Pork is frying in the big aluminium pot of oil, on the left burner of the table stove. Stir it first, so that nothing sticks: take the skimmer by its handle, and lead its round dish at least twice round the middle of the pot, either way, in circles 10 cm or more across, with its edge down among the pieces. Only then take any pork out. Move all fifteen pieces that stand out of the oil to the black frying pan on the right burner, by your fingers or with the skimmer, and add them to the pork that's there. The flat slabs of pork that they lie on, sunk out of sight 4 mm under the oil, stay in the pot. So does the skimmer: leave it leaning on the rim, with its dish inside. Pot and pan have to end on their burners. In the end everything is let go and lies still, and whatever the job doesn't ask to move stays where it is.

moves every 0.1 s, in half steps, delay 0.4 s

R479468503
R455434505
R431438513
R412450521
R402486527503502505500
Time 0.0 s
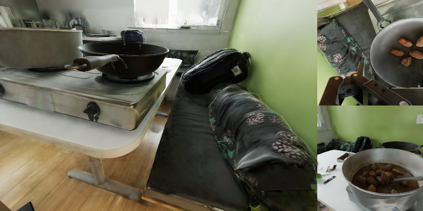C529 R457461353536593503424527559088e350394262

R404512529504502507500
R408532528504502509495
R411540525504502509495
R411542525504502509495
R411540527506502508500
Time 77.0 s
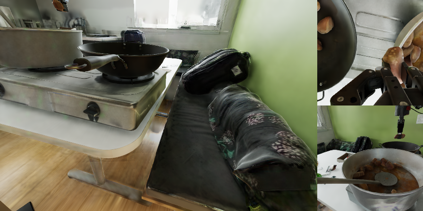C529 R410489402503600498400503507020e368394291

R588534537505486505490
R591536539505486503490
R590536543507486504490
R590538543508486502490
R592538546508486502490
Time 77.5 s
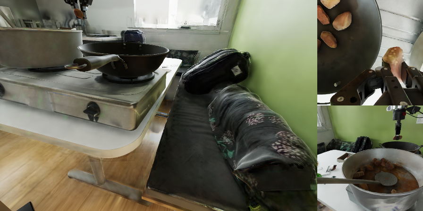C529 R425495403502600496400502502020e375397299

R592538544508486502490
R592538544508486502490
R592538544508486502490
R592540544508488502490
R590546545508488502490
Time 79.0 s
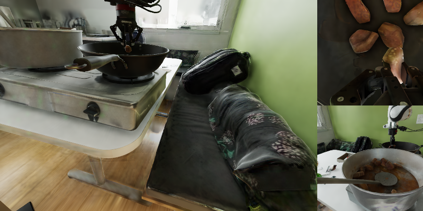C529 R464525410501600495401501485020e396416321

R511522523510496501490
R509522521508496502490
R507522520508496502490
R509520521508496502490
R509518521510496501490
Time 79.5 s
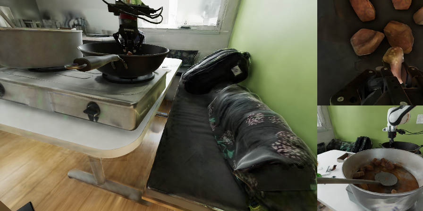C529 R465530411501600495401501485020e398418323

R509510521510496501519
R509504521510496501519
R508500518510496501519
R508500518510496501510
R508500518508496502500
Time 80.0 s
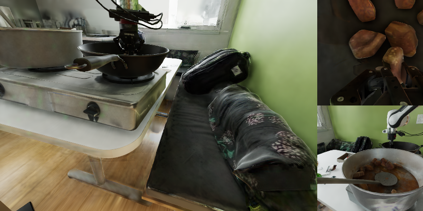C529 R465533411501600495401500485020e399420324

R507502512506496501500
R506502508
R507502506
R503502503
hold
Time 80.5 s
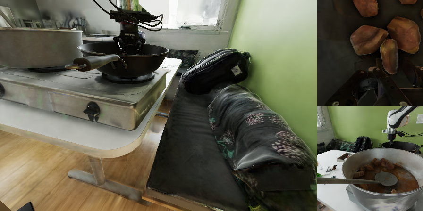C529 R465533413501600498401500483038e399420324

hold
hold
hold
hold
hold
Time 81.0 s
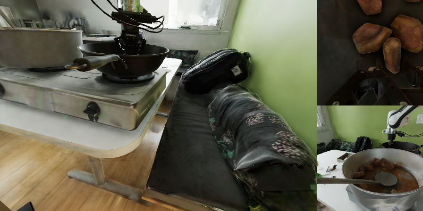C529 R466534414500600499402500483038e399420324

R498470500
R498442500
R494396499500502500500
R488360491498504501500
R463342484497516503500
R439338479495528503500
R415368477495534503505
R402398473495534503505
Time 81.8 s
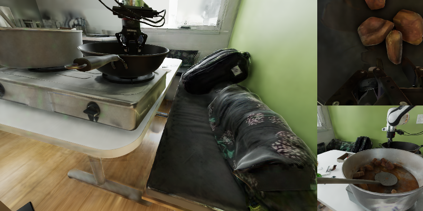C529 R467524416502600501402502482038e397418323

R394434469495532503505
R394458463493530502500
R395470459493530502500
R395470457494530500500
R396468455494530500500
